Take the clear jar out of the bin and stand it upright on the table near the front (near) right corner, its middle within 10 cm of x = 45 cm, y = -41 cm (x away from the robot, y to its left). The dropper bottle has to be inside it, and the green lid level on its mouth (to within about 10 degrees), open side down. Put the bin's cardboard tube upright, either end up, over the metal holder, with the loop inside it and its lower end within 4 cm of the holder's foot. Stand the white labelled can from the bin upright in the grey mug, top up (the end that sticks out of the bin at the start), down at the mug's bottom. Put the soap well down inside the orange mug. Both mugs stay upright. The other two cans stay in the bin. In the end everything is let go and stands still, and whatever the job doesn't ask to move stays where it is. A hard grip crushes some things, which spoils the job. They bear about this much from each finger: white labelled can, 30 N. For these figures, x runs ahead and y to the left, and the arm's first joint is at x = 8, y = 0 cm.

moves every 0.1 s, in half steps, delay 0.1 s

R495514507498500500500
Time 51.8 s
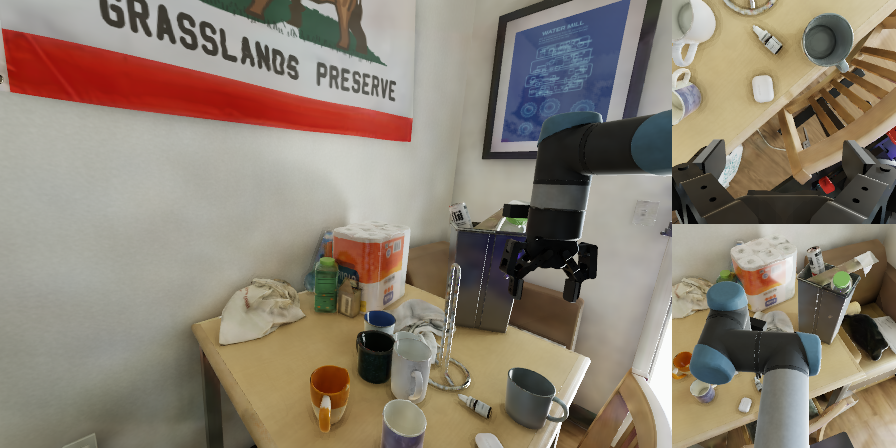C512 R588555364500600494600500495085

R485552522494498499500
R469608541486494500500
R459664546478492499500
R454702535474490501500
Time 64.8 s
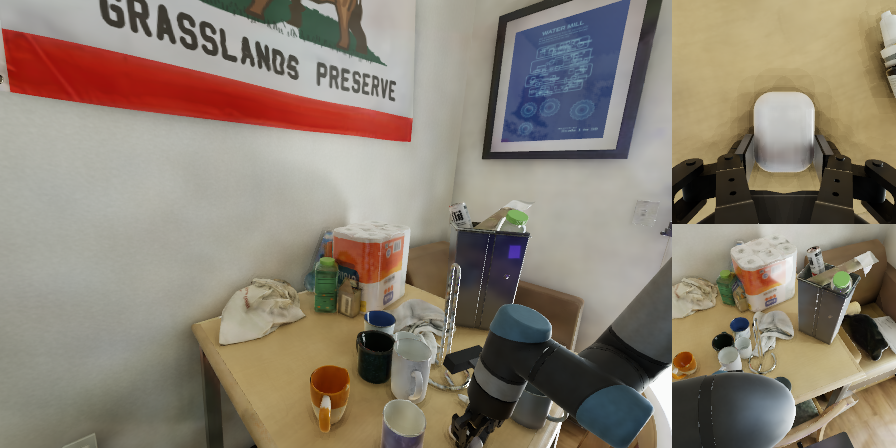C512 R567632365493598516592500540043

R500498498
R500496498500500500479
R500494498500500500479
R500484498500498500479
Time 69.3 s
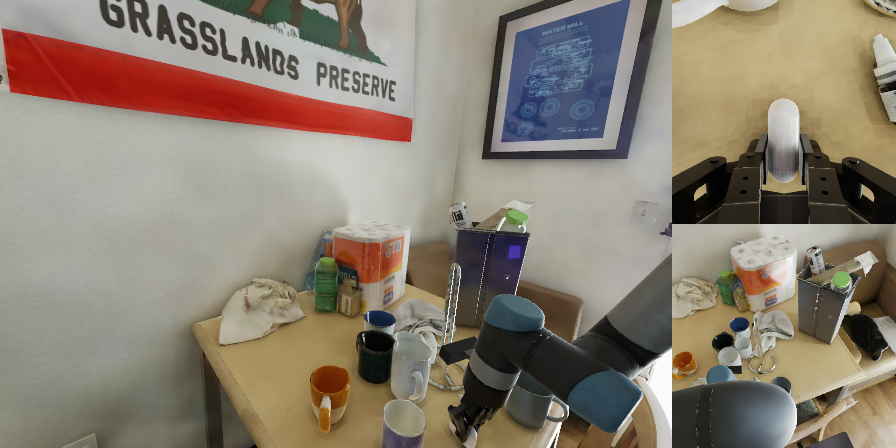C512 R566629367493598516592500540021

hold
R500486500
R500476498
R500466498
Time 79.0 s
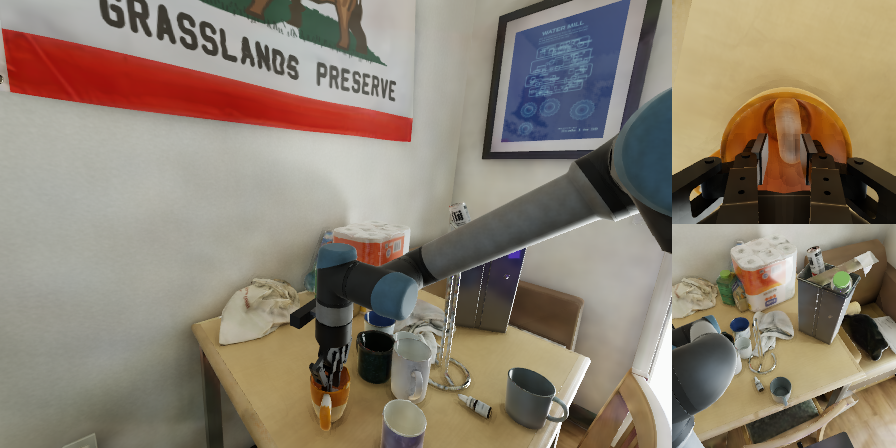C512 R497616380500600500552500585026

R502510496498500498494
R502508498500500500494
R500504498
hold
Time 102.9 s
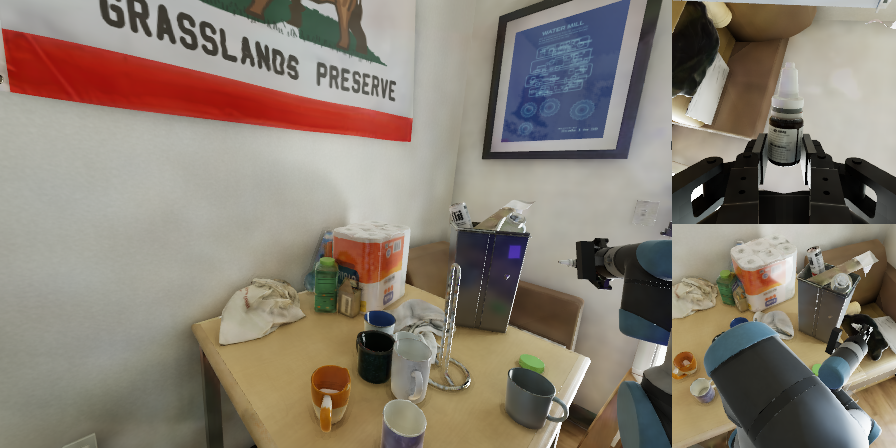C512 R674562439532535588505407535024

hold
R500496504500498496490
R498476518506492487490
R496446538513484473490
R488418555523476460490
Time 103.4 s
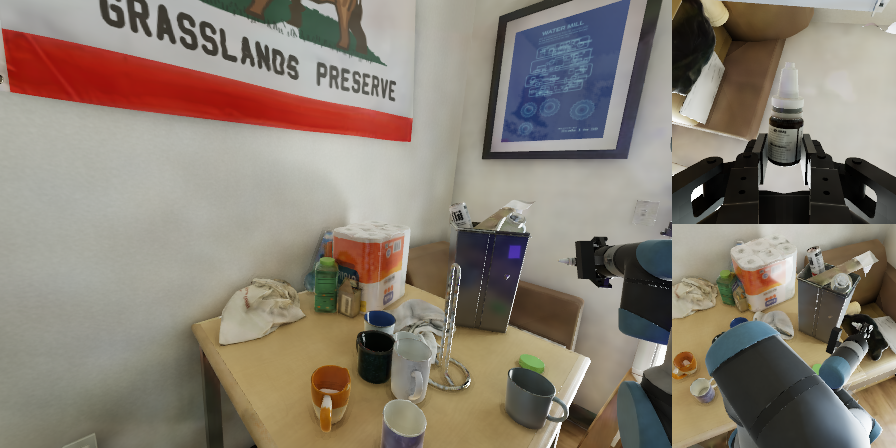C512 R674558442531530590496405532024

R481396564530472447490
R470384567536470434490
R458378564539470422490
R445380554544470412490
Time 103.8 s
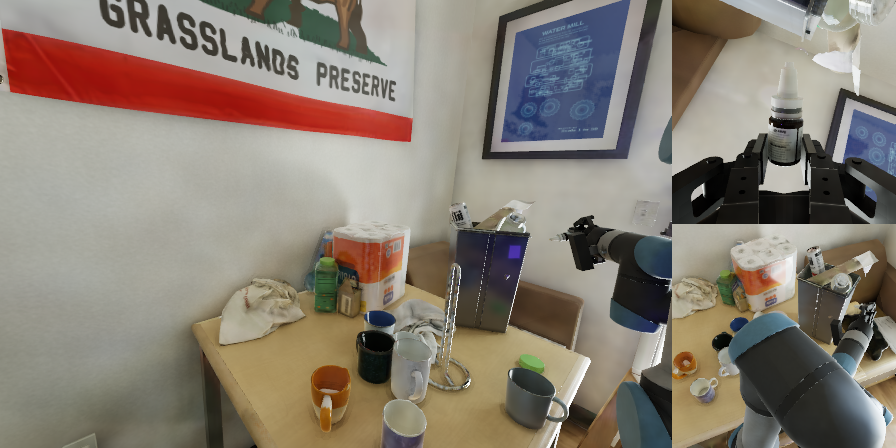C512 R670540452521504598462408512024

R435390539547474405490
R427408526552480401490
R420430513554486401490
R417454503553492405490
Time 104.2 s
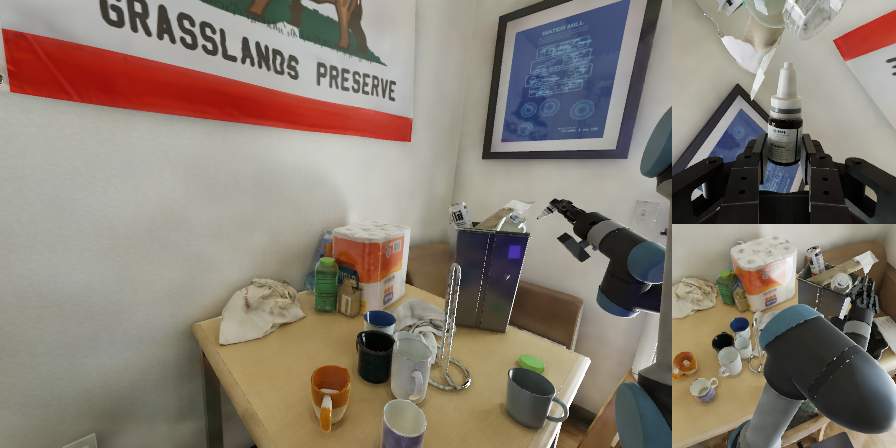C512 R659521458497468595417448480024

R420476495553496409490
R427496490550500417490
R435512489547502427490
R445522490541504440490
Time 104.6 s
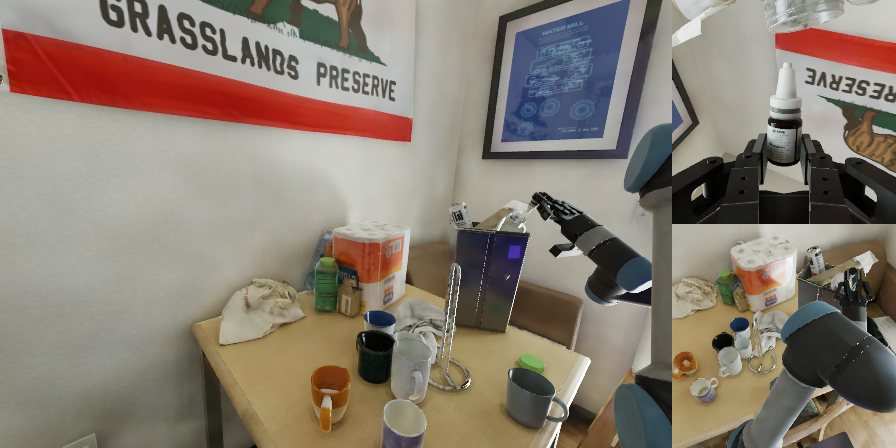C512 R645516457471447580405509471024

R459522493531504455490
R474516495519504474490
R488508499507502489490
R496504500
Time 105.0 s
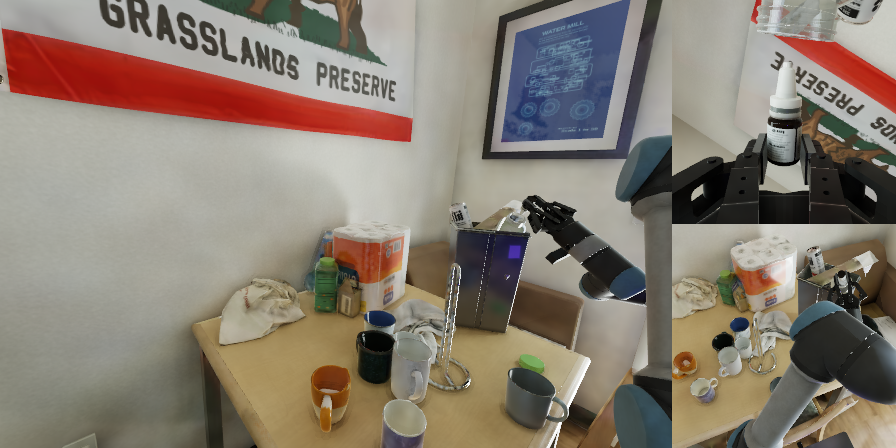C512 R638519456458443571410538477024

hold
hold
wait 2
R499508510
R500514518
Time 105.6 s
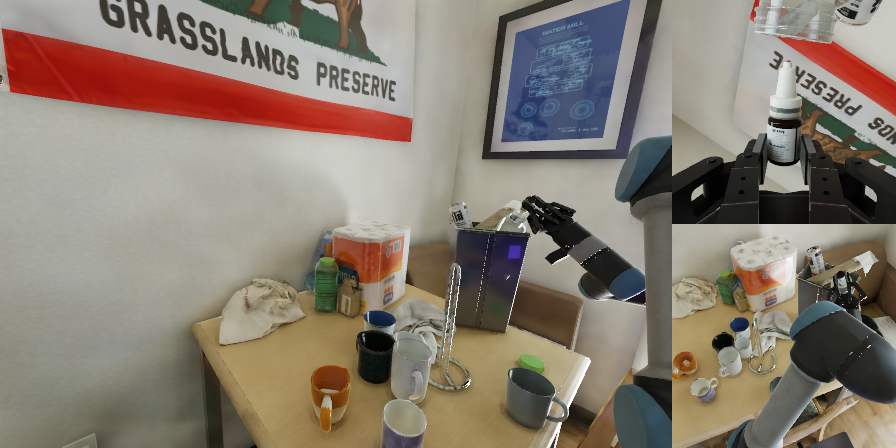C512 R638520456458443571410538477024

R499520524
R501520522
R502522520
R502522520
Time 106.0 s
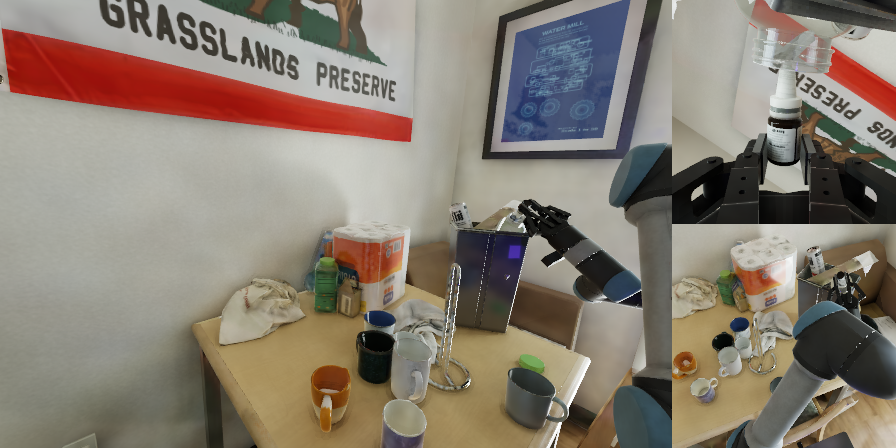C512 R638523459458443571411539477024

R500522520
R500522520
R502522520
R502520520
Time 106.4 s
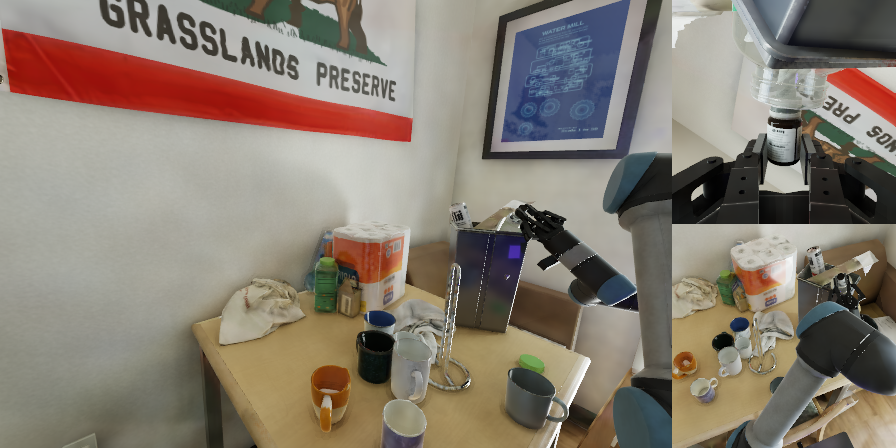C512 R639527463458443571411539477024

R500514514
R499508508
R499506506
R500504504
